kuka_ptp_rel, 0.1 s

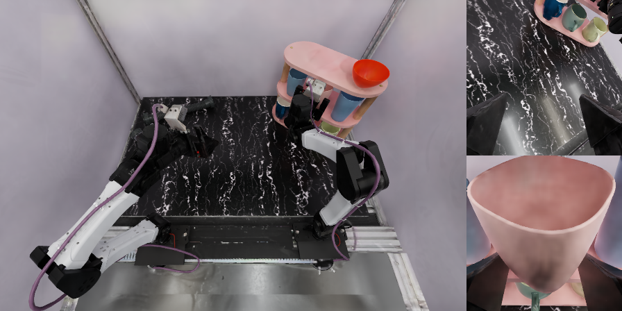R joints 17 97 59 36 58 1, 470 -312 250, 76 -66 -1, -66 -76 0, 78. L joints -34 50 55 -22 3 -24, 246 115 311, 76 -57 -29, -44 -80 41, 87. Camera -136 21 855, 51 0 -86, -2 -100 -2

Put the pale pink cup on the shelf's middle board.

R: PTP_REL {A1 -0.67, A2 0.59, A3 0.53, A4 0.01, A5 -0.76, A6 -0.04}
R: GRIP(58.9)
